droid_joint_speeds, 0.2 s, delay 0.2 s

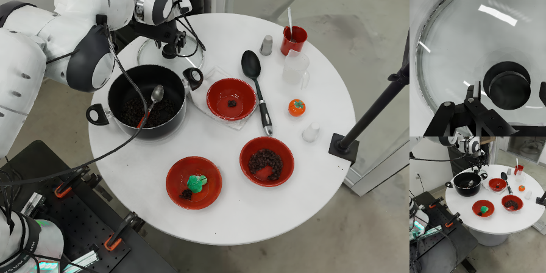R joints 13 69 9 -62 -12 131 4, 714 248 52, 0 0 -100, -35 94 0, 71. Camera 181 -385 950, 35 30 -89, 65 -76 0

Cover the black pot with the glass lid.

[0.01, 0.02, -0.01, 0.02, 0.01, 0.00, -0.01, 0.20]
